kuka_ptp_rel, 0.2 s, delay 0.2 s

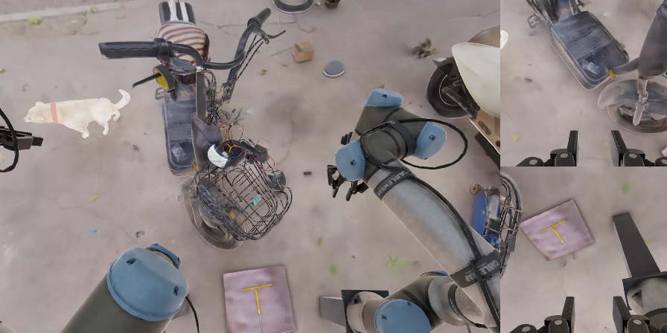R joints -63 -88 -103 -102 110 37, 343 -256 726, -47 11 -88, -24 -97 1, 37. L joints -31 -71 -91 -103 65 80, 394 560 942, 42 -17 -89, -37 -93 0, 32. Camera 77 21 1467, 43 1 -90, 2 -100 0

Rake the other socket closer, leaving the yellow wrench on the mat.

R: PTP_REL {A1 -0.95, A2 -8.34, A3 4.09, A4 6.43, A5 -1.73, A6 5.41}
R: GRIP(37.1)
L: GRIP(31.4)
